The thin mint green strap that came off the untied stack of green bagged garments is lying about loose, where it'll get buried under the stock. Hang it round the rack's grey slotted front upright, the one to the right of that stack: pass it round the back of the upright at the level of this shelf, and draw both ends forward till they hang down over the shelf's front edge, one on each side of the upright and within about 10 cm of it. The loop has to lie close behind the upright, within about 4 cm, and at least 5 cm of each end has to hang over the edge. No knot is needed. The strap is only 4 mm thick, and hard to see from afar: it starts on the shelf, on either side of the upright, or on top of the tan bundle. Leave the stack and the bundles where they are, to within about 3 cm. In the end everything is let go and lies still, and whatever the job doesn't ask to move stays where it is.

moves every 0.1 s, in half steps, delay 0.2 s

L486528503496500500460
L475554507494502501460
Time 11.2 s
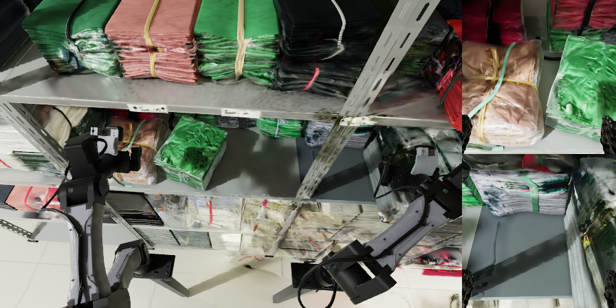C556 R625662349507556582600501491094 L419658363507553585600501492094

L467572512492504499463
L466570522496508500483
L469558533500512502491
L472552537504514504500
L473542553507512505500
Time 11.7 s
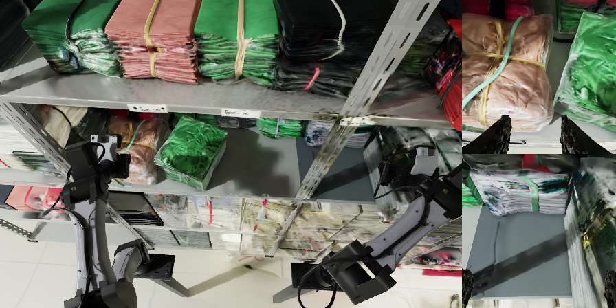C556 R625662349507556582600501491094 L412674364506562579600497495038

L475534565509512505500
L476526575509512505500
L477522583511510505500
L479516589511508505500
L483508590513508505500
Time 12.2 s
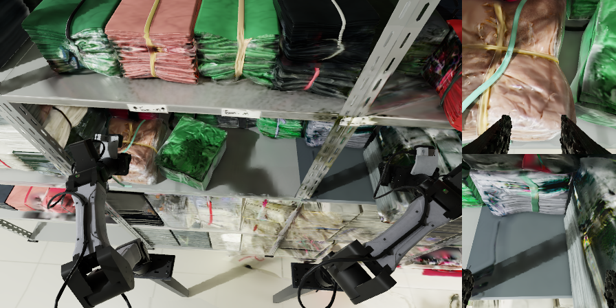C556 R625662349507556582600501491094 L406687376509566575600496492038

L484500596513506507500
L481486601515506508500
L479476601517504508500
L480472577517502508500
L485476564515500506500
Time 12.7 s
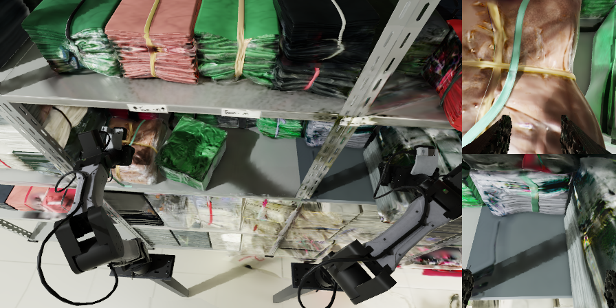C556 R625662349507556582600501491094 L404694389511567573599495489038

L486476558513500505500
L486478560513500505500
L488482556511500505500
L491482547511500505500
L491478543510500503500
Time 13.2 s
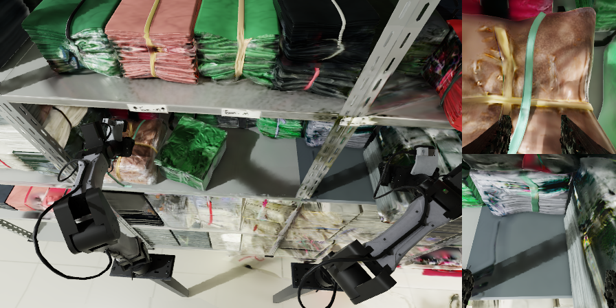C556 R625662349507556582600501491094 L402696398510566574599497489038

L490478539510500503500
L490478539510500503500
L492480537508500503500
L492480537508502503500
L495478531508502503500
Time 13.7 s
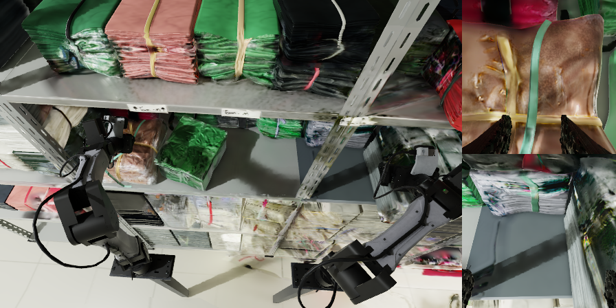C556 R625662349507556582600501491094 L401696402510566575599497489038

L497478524508502503500
L498480520508502503500
L498478520508502503500
L498478520508502503500
L498482518508500503500
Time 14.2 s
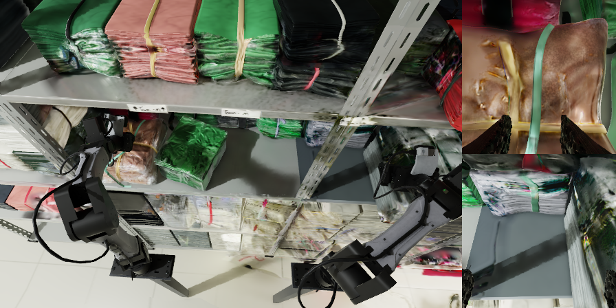C556 R625662349507556582600501491094 L400696403510565575599497489038

L499488512506500501500
L499496506
hold
hold
hold
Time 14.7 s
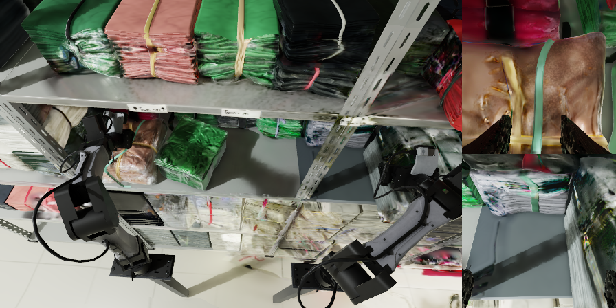C556 R625662349507556582600501491094 L400694406510563577599499488038

hold
L500506502
L502510504
L504516504
L504520504
L504522502
L504528498
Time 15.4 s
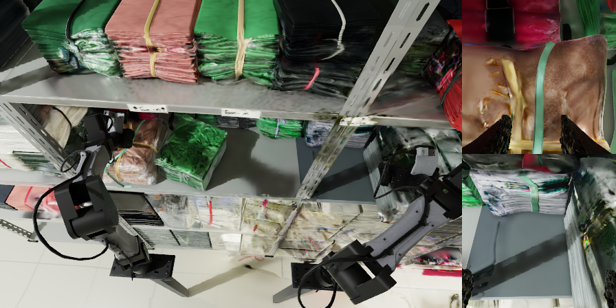C556 R625662349507556582600501491094 L400694407510562578599499488038

L503534494
L503538492
L505546487494500499500
L505546487492500499500
L505546487492500499500
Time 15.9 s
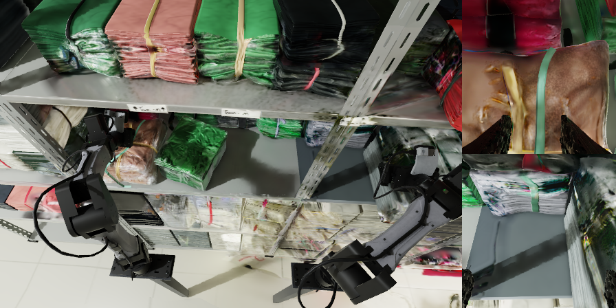C556 R625662349507556582600501491094 L400695408510560579599500488038

L505544487494500499500
L506548485494500499500
L506550485492500499500
L504546485492500499500
L505544487494500499500
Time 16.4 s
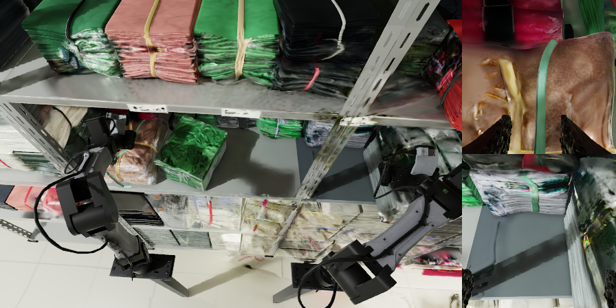C556 R625662349507556582600501491094 L400699408510561579599499488038

L504546485494500499500
L506548485494500499500
L504548485494500499500
L504544485494500499500
L504536485494500501500
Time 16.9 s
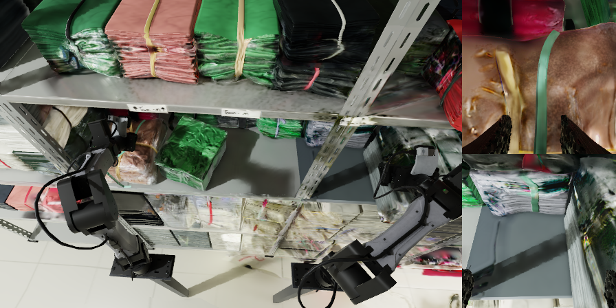C556 R625662349507556582600501491094 L400702408510561579599499488038

L506536483492500499500
L506536481492500499500
L506536481490500499500
L506536481490500499500
L506536481490500499500
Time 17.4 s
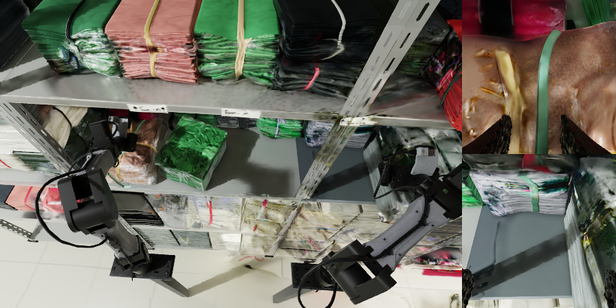C556 R625662349507556582600501491094 L400702409509560580599500488038

L506534481490500497500
L500500500500500500500
hold
hold
hold
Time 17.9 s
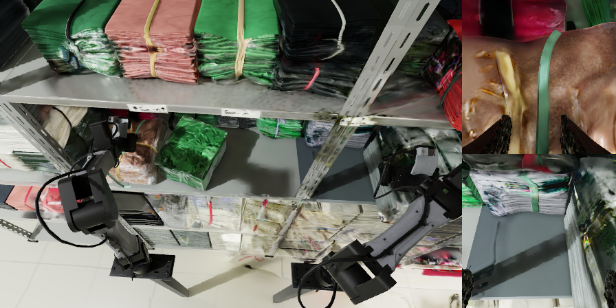C556 R625662349507556582600501491094 L400702409509559580599501488038

L500504500494500499462
L500510498488500497462
L500510498488500497486
L502510496488500497500
L502510496490500497500
L501510494490500497500
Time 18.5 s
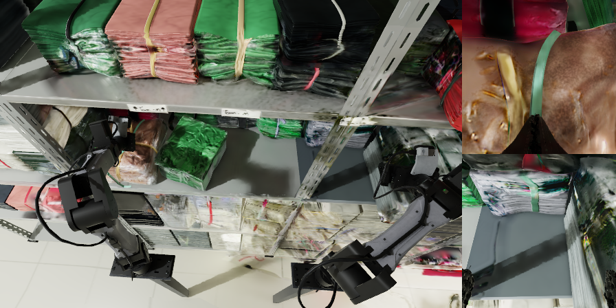C556 R625662349507556582600501491094 L400702410509560580599500489002

L501510494492500497498
L503508494492500497498
L503508494492500499498
L501508494494500499498
L501508494
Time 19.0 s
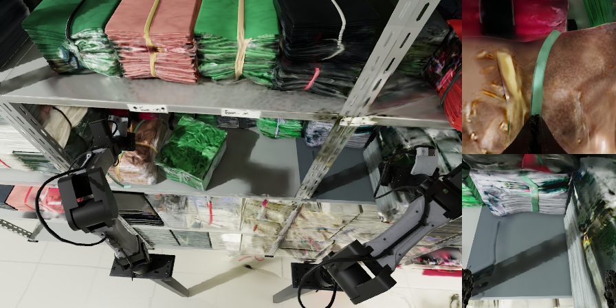C556 R625662349507556582600501491094 L400702410509561579599500489002

L502508496
L502508496
L502506498
L502506496
L502506496
L502506496
L502506498
L502506498
L502506498
L502506498
L502506498
L502506498
L502506498
L502506498
L502506498
L502504498
L500470484
L501434470
L502426443500504498498
L504418421506506499498
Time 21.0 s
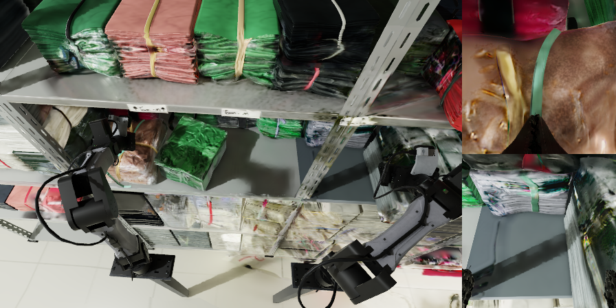C556 R625662349507556582600501491094 L400702409509563577599499489002

L502410419518508502498
L496416444524506503498
L497414450528508503498
L499414450531510505498
L499412434531510505498
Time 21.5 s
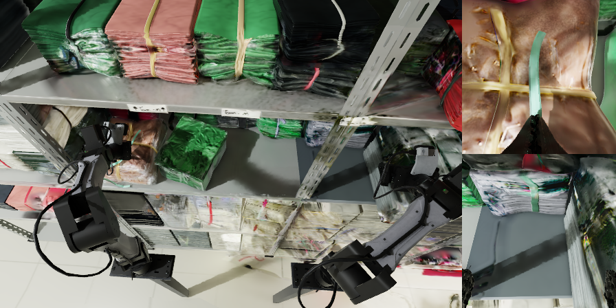C556 R625662349507556582600501491094 L402698391513568572599494487003

L499412454531510507498
L507412455533512507498
L513418448531514505498
L517420430531514505498
L513420452529512507498
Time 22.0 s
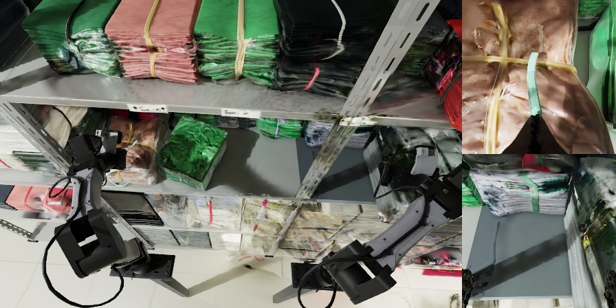C556 R625662349507556582600501491094 L403693380516565575599493485003

L530422457529514507498
L544426457529516505498
L553424446529516505498
L538428462529514505498
L545430471527514505498
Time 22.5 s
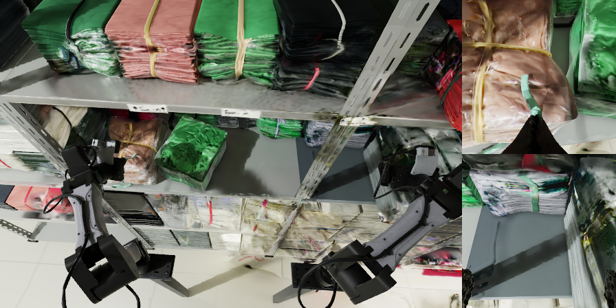C556 R625662349507556582600501491094 L409686368521560577598493479002

L558438476524514503498
L575432472526516503498
L560434480526512503498
L557436484526510501498
L559442486522508502498
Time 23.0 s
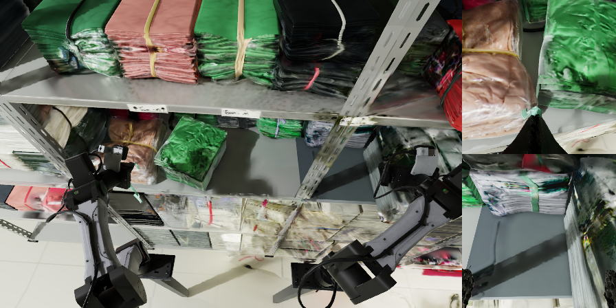C556 R625662349507556582600501491094 L421679360529556578595494469002

L577438484524510501498
L551440489524504501498
L543440489524498499498
L545440491524496499498
L567434487526502499498
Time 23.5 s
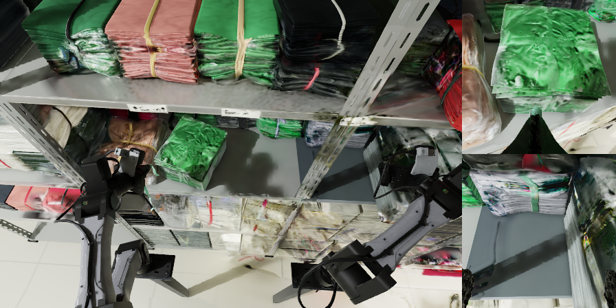C556 R625662349507556582600501491094 L434676356536554577592495461002

L544436493526498497498
L536430496528492495498
L540426498528492495498
L561416491531498493498
L536414500533492490498
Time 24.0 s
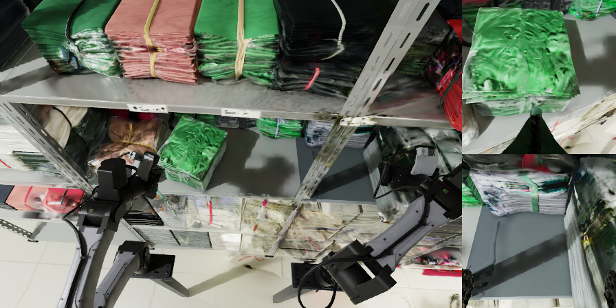C556 R625662349507556582600501491094 L449675351542555572587496452002

L531402507535486486498
L539390508536486482498
L559382502538494478498
L541388510536490476498
L528390519533486472498
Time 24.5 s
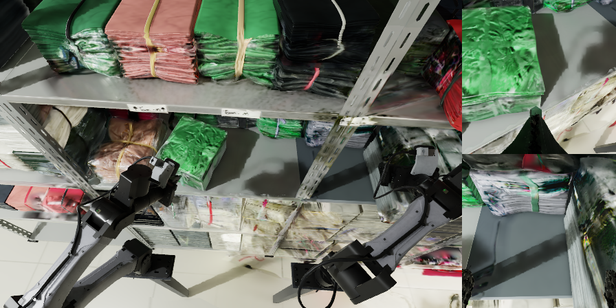C556 R625662349507556582600501491094 L463674344547556568582501443002

L528386519535486470498
L534384517535490466498
L534384515532492464498
L526384519530490463498
L526382519530492463498
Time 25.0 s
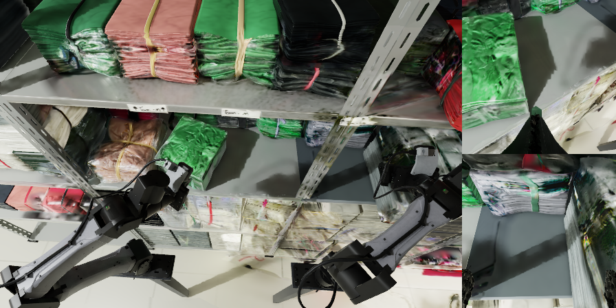C556 R625662349507556582600501491094 L468673343545556569581506442002

L524384518530492461498
L524388518528492461498
L524388516528494461498
L526386515528494461498
L522388516528494461498
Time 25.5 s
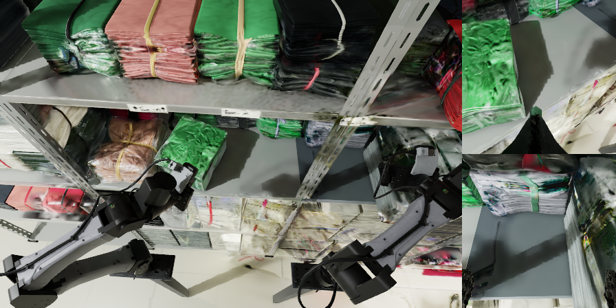C556 R625662349507556582600501491094 L472671342546555570581507442002

L516390518526492459498
L510392519526492459498
L510392519524492459498
L510394517524492461498
L510394517524492461498
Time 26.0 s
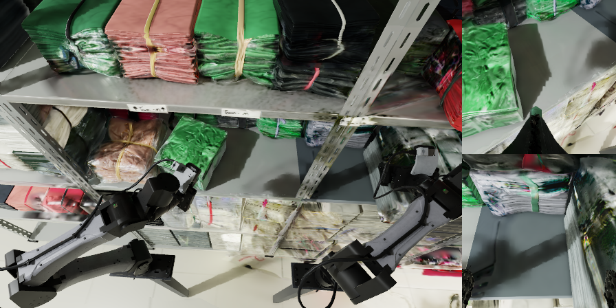C556 R625662349507556582600501491094 L473671342546554570581508441002

L512406517522494465498
L511430513517496472498
L509448509514498478498
L509462505510500483498
L506472503507500487498
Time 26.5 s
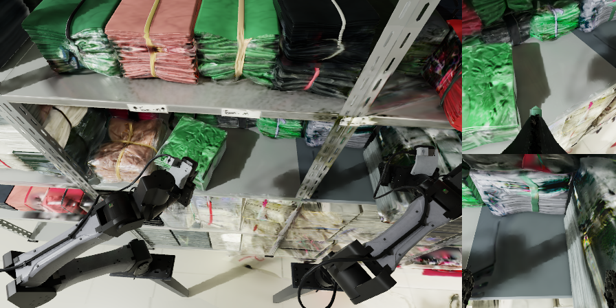C556 R625662349507556582600501491094 L474662344549544575583503445002

L506484503503502494498
L504494502
hold
L504504498
L502506498
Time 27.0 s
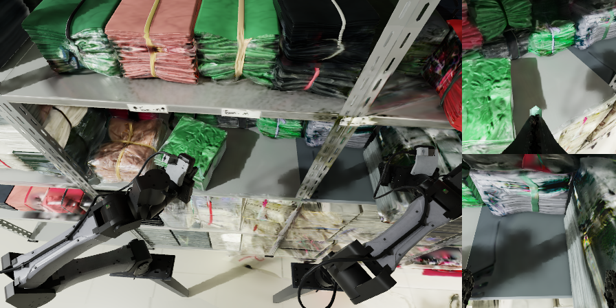C556 R625662349507556582600501491094 L475658345551538577584500445002

L502506498
L502506498
L502506498
L500506500
L500504500
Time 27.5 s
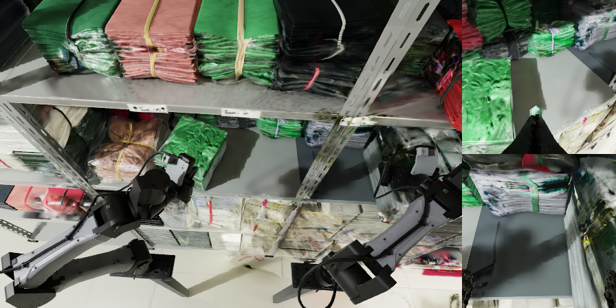C556 R625662349507556582600501491094 L475658344551538577583500445002

L500504500
L498504500
L498502500
L498504500
L496504500
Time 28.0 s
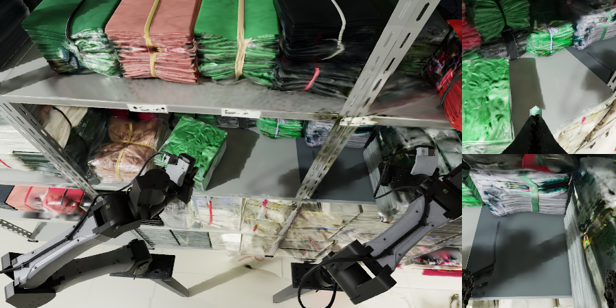C556 R625662349507556582600501491094 L475658344552538577583499444002

L496504500
L498504500
L498504500
L498504500
hold
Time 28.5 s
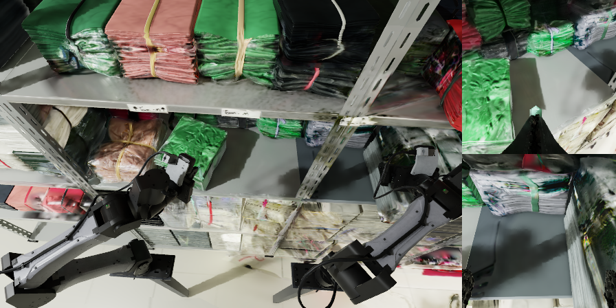C556 R625662349507556582600501491094 L475658344551538577583500444002

L500504500
hold
hold
hold
hold
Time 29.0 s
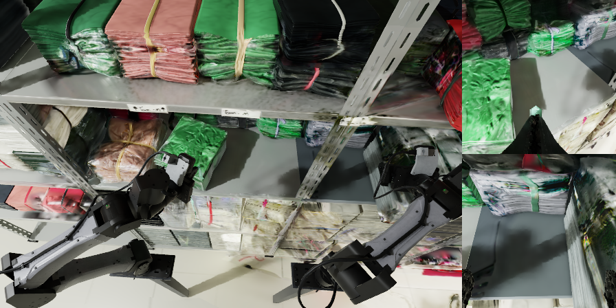C556 R625662349507556582600501491094 L475658344551539577583500444002

hold
hold
hold
hold
hold
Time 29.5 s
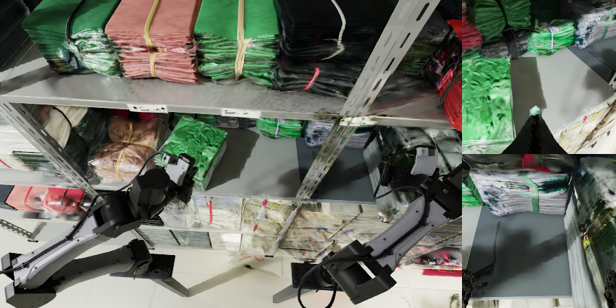C556 R625662349507556582600501491094 L475658344551539577583500444002

hold
hold
hold
hold
hold
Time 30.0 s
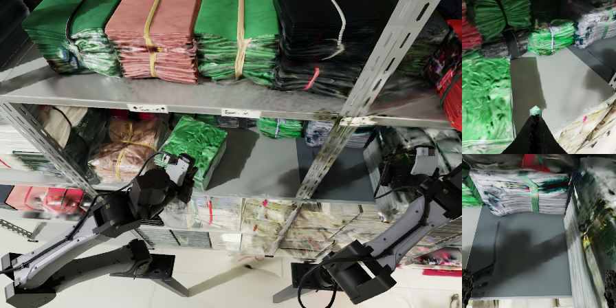C556 R625662349507556582600501491094 L475658344551539577583500444002

hold
hold
hold
hold
hold
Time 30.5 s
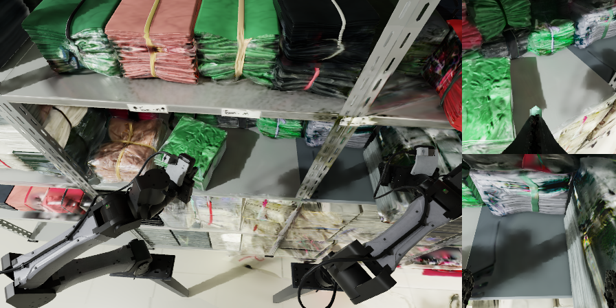C556 R625662349507556582600501491094 L475658344551539577583500444002

hold
hold
hold
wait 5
R491518509502496500460 L524516499500504500498
R482538520504490500460 L550534497500508500498
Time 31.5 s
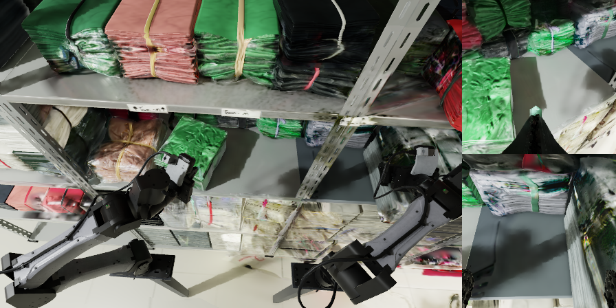C556 R625662349507557582600501491085 L475658344551539577583500444002

R479552526506488499474 L570546497502512498498
R471542533512484497494 L583558501502512498498
R472530537517484492500 L581554507504508496498
R472522539521484492500 L581540507505508491498
R470522541521482494500 L581536507507508489498
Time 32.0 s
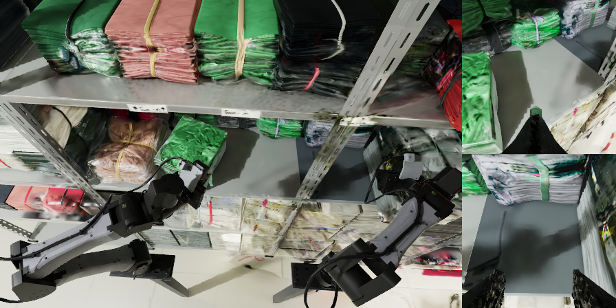C556 R621676352500559581600505496050 L486668343557543570577502436002

R472520543521482494500 L579530506507508487498
R470520543521482494500 L581532505507508487498
R470524543522482496500 L583536505505510487498
R471528545522480496500 L583538503505510487498
R473530545520480498500 L585536501505512487498
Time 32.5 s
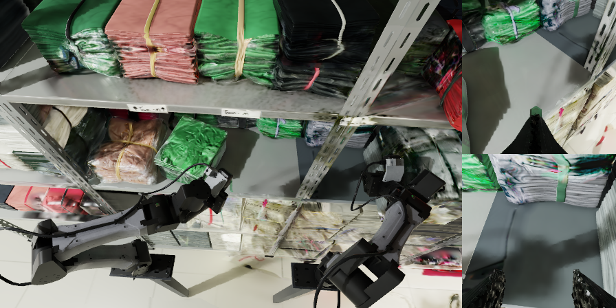C556 R615687358492554584600504507050 L503679343562544565572502431002

R473532547520478498500 L586534499507512487498
R471532547518478498500 L588534499507512489498
R467532548520476498500 L588532497507512489498
R467526548518474500500 L590528498507512489498
R467522546518472500500 L595516500506512485498
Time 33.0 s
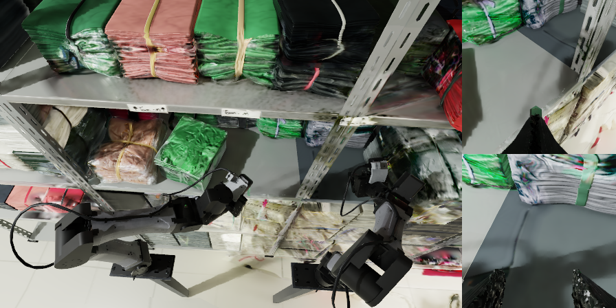C556 R610698365482549585598504518050 L518691343565544562568502427002

R466518544518470500500 L599502502508512483498
R464514540518468500500 L603494503508510481498
R462514536516468498500 L603496503508510483498
R461512534516466498500 L601502503508510483498
R463506534516466498500 L596508514508510485498
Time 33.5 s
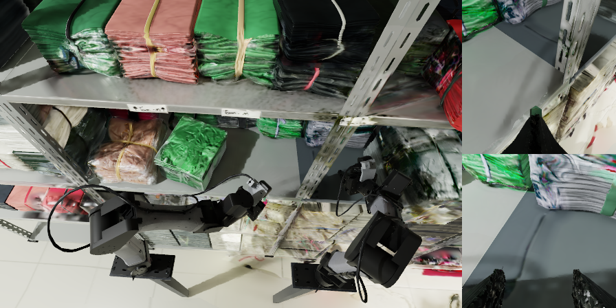C556 R606705371471546584595505530050 L533698344569543559564501424002

R466502536516464498500 L591510525508512485498
R470492539516464496500 L588510531508512485498
R472484541518464496500 L573506547508514485498
R468488536516464498500 L554504571508514485498
R465496528510464503500 L541502586508514485498
